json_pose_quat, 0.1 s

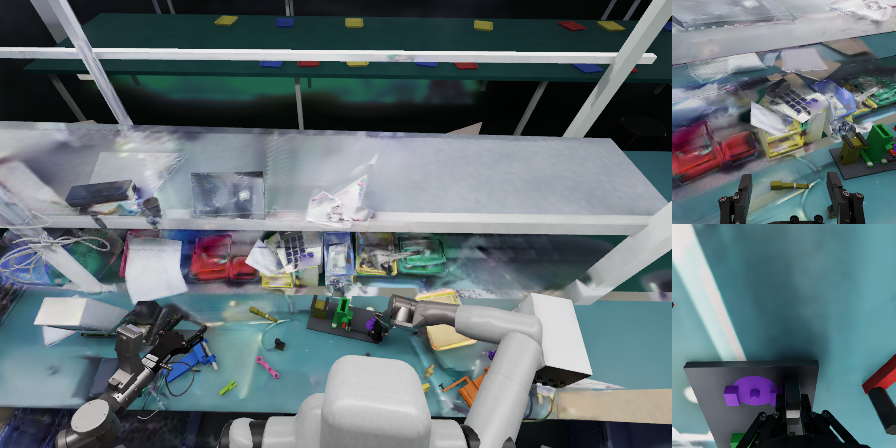R 376 -83 34, 6 26 -96, -98 20 -1, 12. L 261 436 386, 89 -37 -28, -38 -93 3, 70. Camera -52 57 1192, 63 0 -77, 2 -100 1
{"right": {"position": [0.376, -0.083, 0.034], "rotation": [0.105, -0.629, 0.766, 0.082], "gripper": 0.012}, "left": {"position": [0.261, 0.436, 0.386], "rotation": [0.126, 0.787, -0.146, 0.586], "gripper": 0.070}}

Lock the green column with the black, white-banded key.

{"right": {"position": [0.378, -0.070, 0.035], "rotation": [0.105, -0.628, 0.767, 0.083], "gripper": 0.000}}
